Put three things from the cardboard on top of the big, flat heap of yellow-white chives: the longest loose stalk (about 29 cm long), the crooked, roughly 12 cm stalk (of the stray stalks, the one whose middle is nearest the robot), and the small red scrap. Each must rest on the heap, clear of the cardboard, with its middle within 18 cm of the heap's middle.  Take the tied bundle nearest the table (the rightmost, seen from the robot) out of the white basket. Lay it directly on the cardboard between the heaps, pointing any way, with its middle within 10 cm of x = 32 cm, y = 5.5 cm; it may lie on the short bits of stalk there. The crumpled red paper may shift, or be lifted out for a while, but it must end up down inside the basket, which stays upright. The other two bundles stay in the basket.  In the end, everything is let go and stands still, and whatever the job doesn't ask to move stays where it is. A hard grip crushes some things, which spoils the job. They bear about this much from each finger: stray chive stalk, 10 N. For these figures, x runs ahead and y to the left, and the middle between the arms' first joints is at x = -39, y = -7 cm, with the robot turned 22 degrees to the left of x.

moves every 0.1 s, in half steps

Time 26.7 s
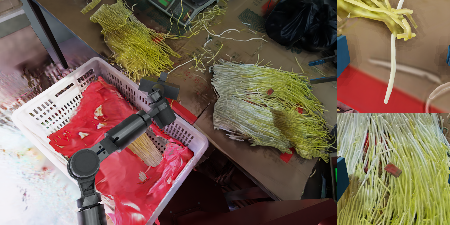C564 R654638366436574518520493598074e699572288 L518685374516574565597500477074e468623273

hold
hold
hold
L498500501501500502460
L497502502501500502460
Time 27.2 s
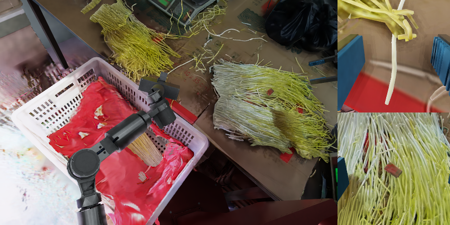C564 R654638366436574518520493598074e699572288 L518685374515574566597500477045e468623273

L498502504500500500474
L498502504500500500486
L498504501500500500494
L498504501
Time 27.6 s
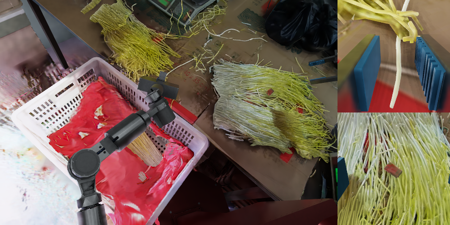C564 R654638366436574518520493598074e699572288 L517686374515574566597500477026e468623273

L500504503
L498504501
L500504500
L500506500
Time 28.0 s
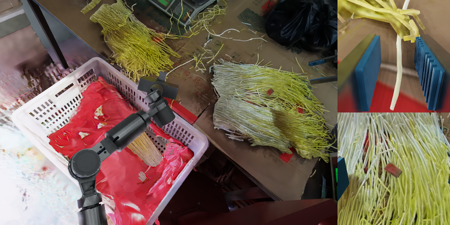C564 R654638366436574518520493598074e699572288 L517686375515574566597500477025e468624273

L500506500
L500504500
L500504500
L500504500
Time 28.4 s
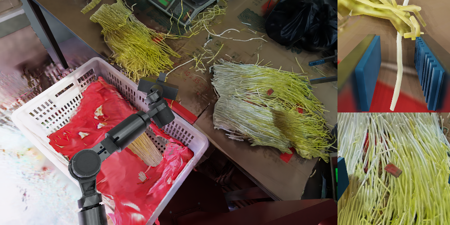C564 R654638366436574518520493598074e699572288 L517688375515574566597500477025e468624273

L500506500
L500506500
L500506500
L500504500
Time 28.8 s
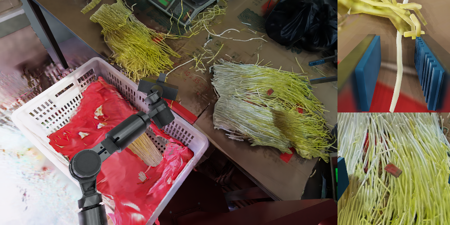C564 R654638366436574518520493598074e699572288 L517688375516574566597500477025e468625273

L500500500
hold
hold
hold
L500502500500500500481
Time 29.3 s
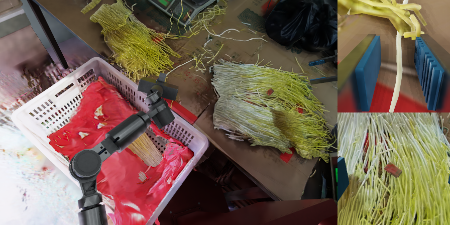C564 R654638366436574518520493598074e699572288 L518688375516573566597500477018e468625273

L500502500500500500481
hold
hold
hold
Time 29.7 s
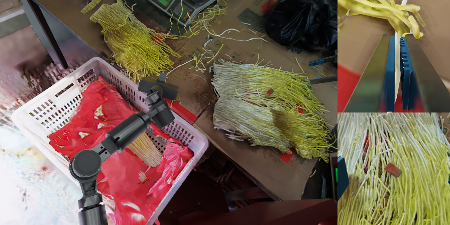C564 R654638366436574518520493598074e699572288 L518688375516573566597500477003e468625273

hold
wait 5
L500500500500500500511
L500500500500500500511
hold
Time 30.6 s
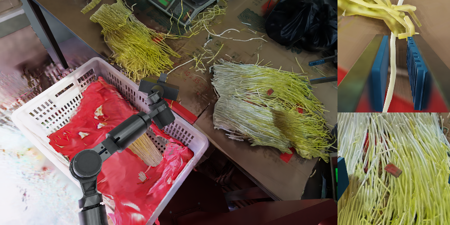C564 R654638366436574518520493598074e699572288 L518688375516573566597500476014e468625273

hold
hold
hold
L500500500500500500492
L500500500500500500492
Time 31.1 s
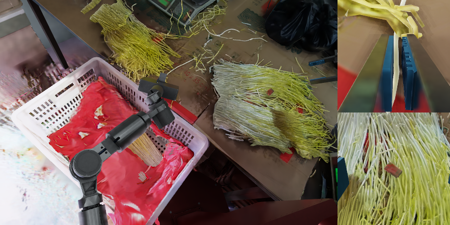C564 R654638366436574518520493598074e699572288 L518688375516573566597500477005e468625273

hold
hold
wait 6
L510496497
L522494495
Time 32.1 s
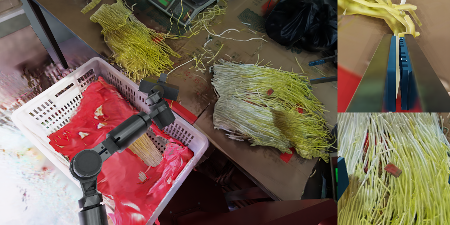C564 R654638366436574518520493598074e699572288 L519688375516574566597500477003e469625273

L516496498
L516494498
L522490495
L522490495
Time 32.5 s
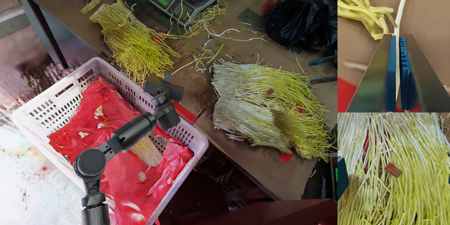C564 R654638366436574518520493598074e699572288 L523687374516574566597500477002e471624273

L528470490500502500500
L534448485500504500500
L543426481502508499500
L551414477500512500500
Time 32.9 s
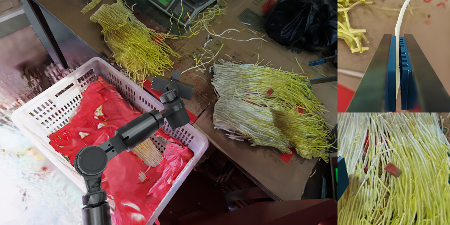C564 R654638366436574518520493598074e699572288 L532675370519574565596500472002e473617274

L558414474500514500500
L565420469502516499500
L538456483500510500500
L508488497
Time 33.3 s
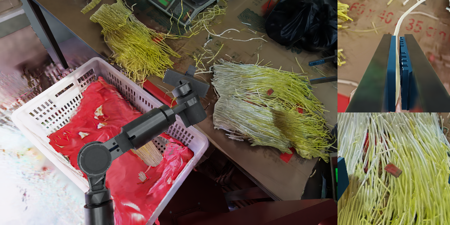C564 R654638366436574518520493598074e699572288 L541662365525574563593500464003e476609273

L502500499
hold
hold
hold
L499472493512500496500
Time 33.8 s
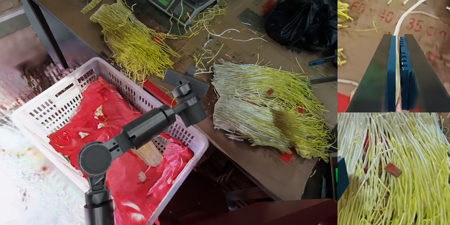C564 R654638366436574518520493598074e699572288 L542661365525573564593500464003e475609273

L498446484524500491500
L495428481531500491500
L497422480532500489500
L495418478532502489500
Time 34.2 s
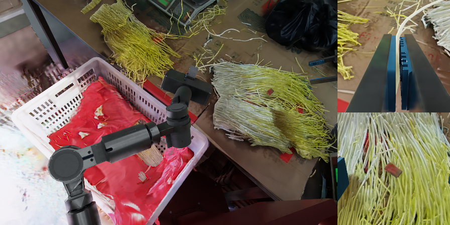C564 R654638366436574518520493598074e699572288 L541646360530555578593500464003e463608269

L494418477532502489500
L497454487518500493500
L499490498
hold
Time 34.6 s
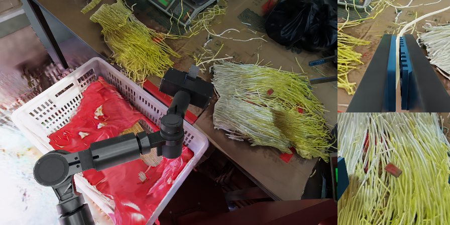C564 R654638366436574518520493598074e699572288 L541638358532544584593500464003e458609268

hold
hold
L504502502e501504502
L516506508503502498500e507512505
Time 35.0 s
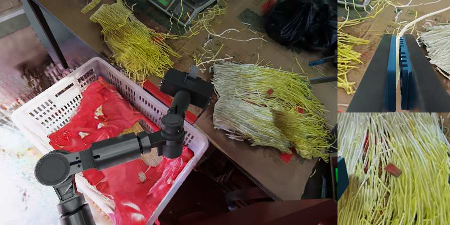C564 R654638366436574518520493598074e699572288 L542638358532544584593500464003e458610268

L531512513508506494500e512522508
L547518517511508494500e517532512
L562528514511512494500e525542516
L577536507511518491500e530548515
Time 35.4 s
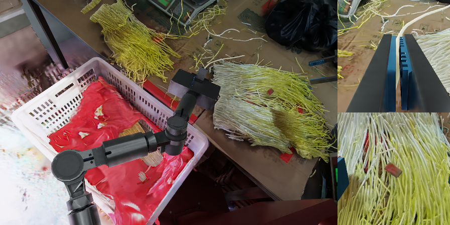C564 R654638366436574518520493598074e699572288 L553643361541535584590498457003e463618271

L589546496511520494500e534554514
L596556482510524497500e538558513
L603564469508528497500e537558508
L605570455506528498500e541558506
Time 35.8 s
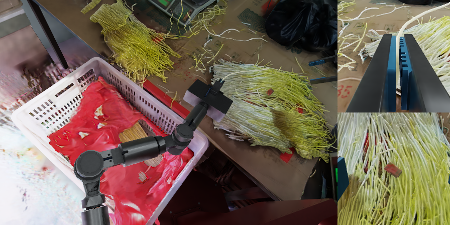C564 R654638366436574518520493598074e699572288 L574655357557528577581498441003e471629273

L603574443504528499500e540554502
L594574438502528503500e537550498
L581570435501526504500e530544496
L565558440500522503500e525536496
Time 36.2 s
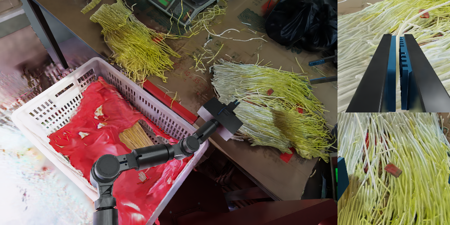C564 R654638366436574518520493598074e699572288 L593670344571528565567500426002e478639273

L548546454500518503500e519526495
L527526473498510501500e510516497
L510510490e504506499
hold
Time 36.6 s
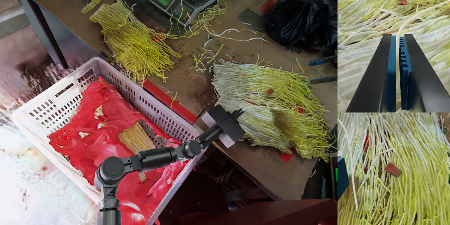C564 R654638366436574518520493598074e699572288 L598675339575529560563500422002e480643272

hold
hold
hold
L500500500500500500524
L500500500500500500524
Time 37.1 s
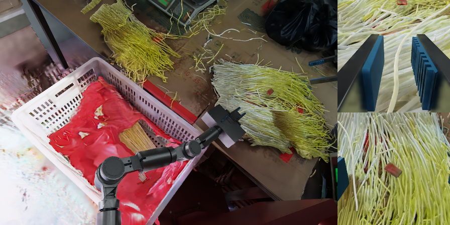C564 R654638366436574518520493598074e699572288 L598675339575529560563500422023e480643272

L500500500500500500506
hold
hold
hold
L500478500
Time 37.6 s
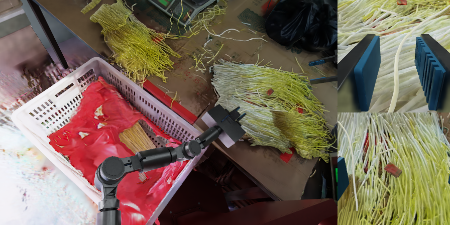C564 R654638366436574518520493598074e699572288 L598674339575529560562500422026e480641273

L500456500503500500500
L483432495500496503500
L467418491497490505500
L468444495499490506540
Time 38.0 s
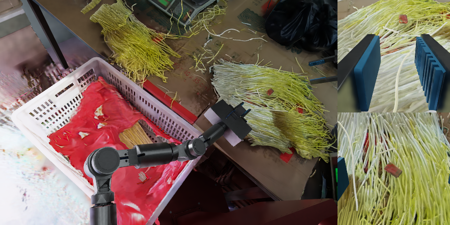C564 R654638366436574518520493598074e699572288 L595660337572531562565501424039e478624275

L475478494498494504540
L475486494498494504523
L475486494500494503508
L477488493498494501500
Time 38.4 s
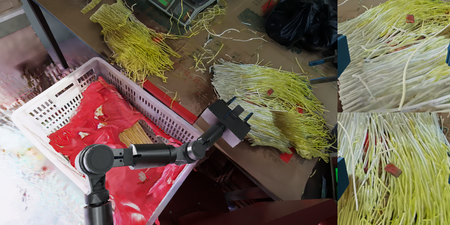C564 R654638366436574518520493598074e699572288 L590657335568534565568501427074e476616274

L477488493497494502500
L477486493498494504500
L475486494498494504500
L485492497
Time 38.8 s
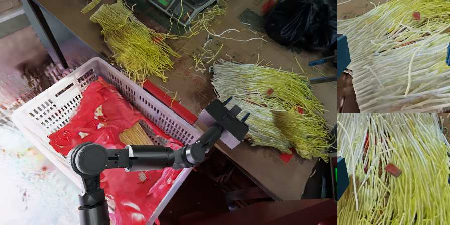C564 R654638366436574518520493598074e699572288 L585655334565536567571502430074e474609273

L485490497498496501500
L478488492497496502500
L478486492498496504500
L477486493500494503500
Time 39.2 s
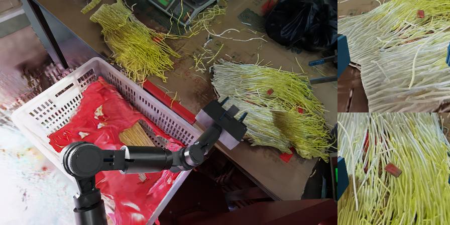C564 R654638366436574518520493598074e699572288 L581652332562539568573502432074e472603271

L477488493498494501500
L477488493497494502500
L475486492497494502500
L475486492498494504500
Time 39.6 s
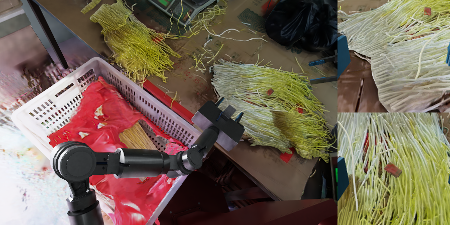C564 R654638366436574518520493598074e699572288 L575650330558541570576502436074e470598269

L486492496
L486492496498496501500
L478488492498494501500
L475486492497494502500
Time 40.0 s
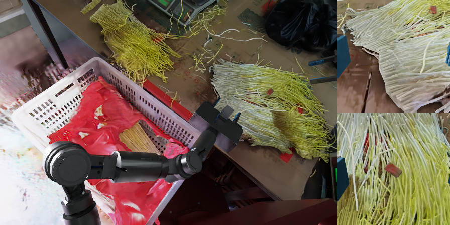C564 R654638366436574518520493598074e699572288 L571648329555543572579502438074e469593266

L478486492497494502500
L477486493498494501500
L477488490497494502500
L477486490498494504500
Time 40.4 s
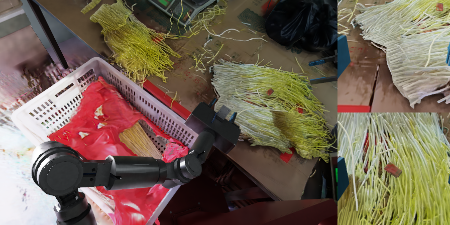C564 R654638366436574518520493598074e699572288 L567646327551546573581502442074e468587263

L478486492498496504500
L485490497e491494492
L483490495498496501500e491496495
L481490489497494500500
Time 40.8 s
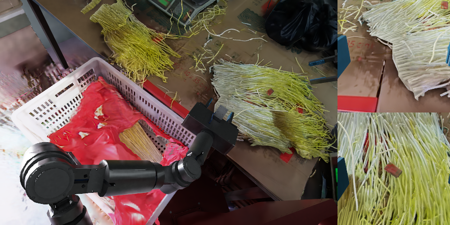C564 R654638366436574518520493598074e699572288 L562643325548548574583503444074e466583260

L478486492498494501500
L477488490497494502500
L477488490497494502500
L477486490497494502500
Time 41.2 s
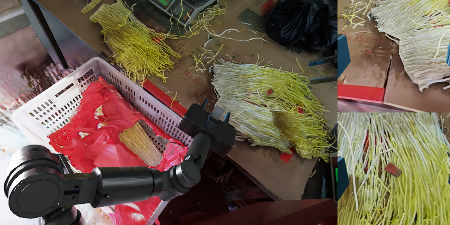C564 R654638366436574518520493598074e699572288 L557640323543550575586503448074e465579256

L477486490497494502500
L478486492497494502500
L486492496e491498495
L485492494498496501500e489502496
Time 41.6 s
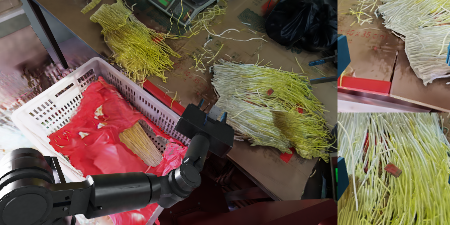C564 R654638366436574518520493598074e699572288 L553638321540552575587503451074e464575252

L480490491498494501500
L478486489498494501500
L478486489497496502500
L477486490497496502500
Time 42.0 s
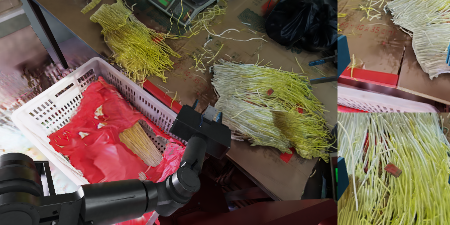C564 R654638366436574518520493598074e699572288 L548635320536554576589504455074e462572248

L477486490497494502500
L477486490497494502500e488496489
L478488489498494501500e485502494
L487494493
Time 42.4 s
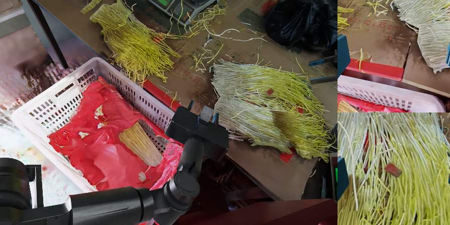C564 R654638366436574518520493598074e699572288 L544633317532556576591504458074e460570245

L488492494498496501500
L484490492497496502500
L484490492497496502500e488504497
L487492493e487510503
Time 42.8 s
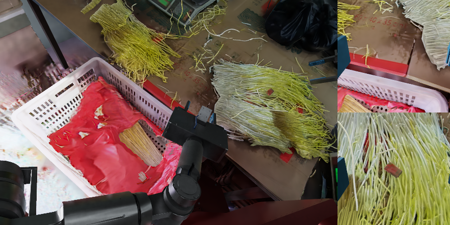C564 R654638366436574518520493598074e699572288 L541631316529558576592505461074e458569243

L488494492497496500500
L488494494
L489494496498498501500
L489494496
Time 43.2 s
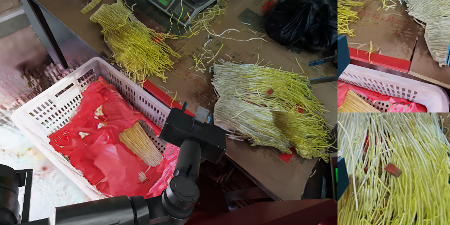C564 R654638366436574518520493598074e699572288 L539629314528559576593504462074e457569242

L492494496500498500500e491512507
L492496496500496500500e492514512
L493498495
L495496497497498500500
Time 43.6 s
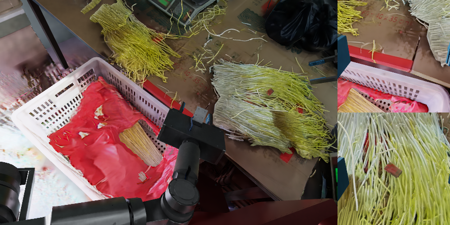C564 R654638366436574518520493598074e699572288 L537628314526560576593504464074e456571242

L495496497
L496498498
L496498498e494514512
L496498498e494516515
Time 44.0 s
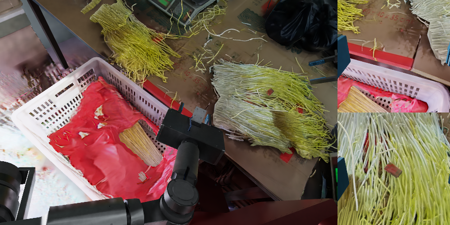C564 R654638366436574518520493598074e699572288 L536628313526560576593504465074e455571243

L496498498498498501500
L496498498
L496498498
L496498498e495512509
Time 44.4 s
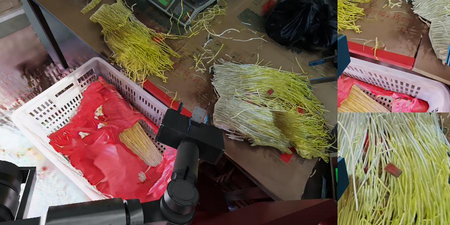C564 R654638366436574518520493598074e699572288 L535627313525561576594504466074e454572243

L496498498e494514512
L496498498
L496496498498498501500
L496498498
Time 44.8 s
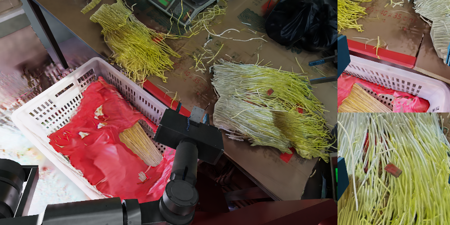C564 R654638366436574518520493598074e699572288 L534627312524561575594504466074e453573244

L496498498e496512511
Le496516514
hold
hold
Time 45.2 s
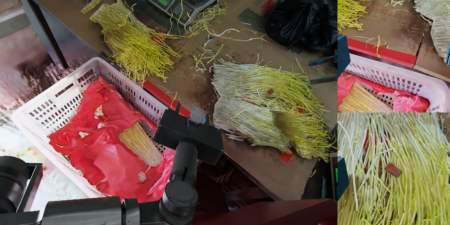C564 R654638366436574518520493598074e699572288 L534627312524561575594504466074e453575246

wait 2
L500512500497498500500e505500503
L498544501484494500500e510502510
L496586501469490499500e518506519
L492622496456486497500e524512530
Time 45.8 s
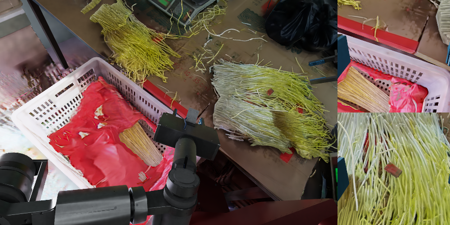C564 R654638366436574518520493598074e699572288 L533640312520573566596499472074e456576249

L488648489448480493500e529518536
L487664480443472492500e538522541
L486668473441466491500e545528546
L485666468442460488500e547534547
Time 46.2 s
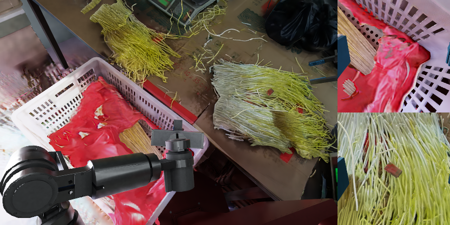C564 R654638366436574518520493598074e699572288 L530675308515593533599484498074e464581258

L482658471447454488500e550538547
L480648478454450491500e553542544
L476636486463448492500e552546540
L470626498472448494500e549548535
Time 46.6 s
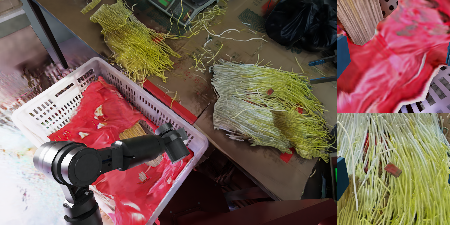C564 R654638366436574518520493598074e699572288 L525706305516598508590483541074e475590267

L465612510482450497500e546548529
L458596518490454500500e542544523
L457578524497462502500e536538520
L463562524500470503500e530532515
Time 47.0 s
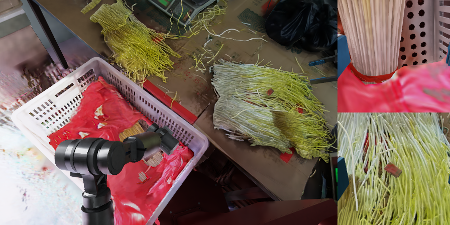C564 R654638366436574518520493598074e699572288 L517726309514599506572486568074e484599272

L472544520501478502500e523526510
L483524511501488502500e512514506
L494508502e504504502
hold
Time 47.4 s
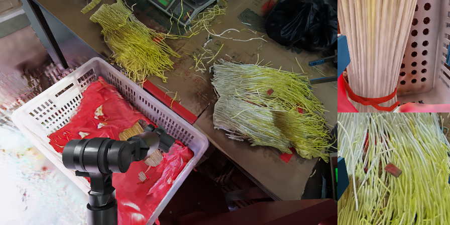C564 R654638366436574518520493598074e699572288 L514730311512599508567486573074e486602273

hold
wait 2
L500502500497500500500e498506501
L502508499491502505500e504522505
L504514492483506508500e510538510
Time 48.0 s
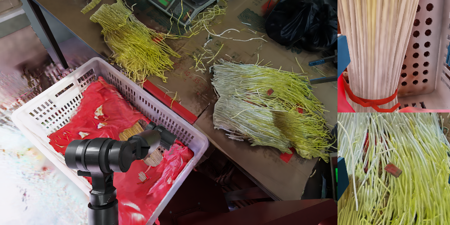C564 R654638366436574518520493598074e699572288 L514731312510599504568490573074e487605274

L507514487477508510500e513550510
L508510481476506509500e515552509
L508506478478506505500e512544506
L506502482484502502500e508530504
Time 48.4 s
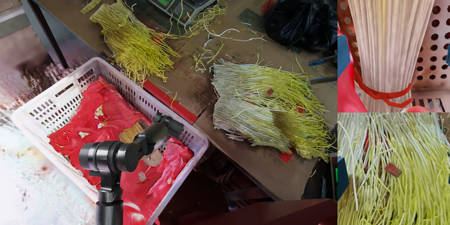C564 R654638366436574518520493598074e699572288 L515733308504599488571506570074e490614275

L504500492493500501500e503512500
hold
hold
hold
hold
